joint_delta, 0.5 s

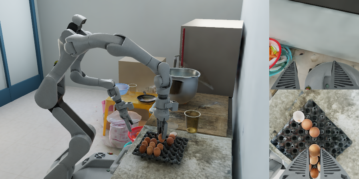R joints 58 -31 -151 -65 106 -51 22, 558 -351 122, 0 0 -100, 47 -88 0, 35. L joints 81 0 2 -115 -3 60 2, 332 204 -129, 41 -4 -91, -1 -100 4, 119. Base. Camera 495 -1718 904, -7 94 -34, 100 7 0

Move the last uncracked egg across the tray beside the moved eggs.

R467506500523500517498496 B500500500
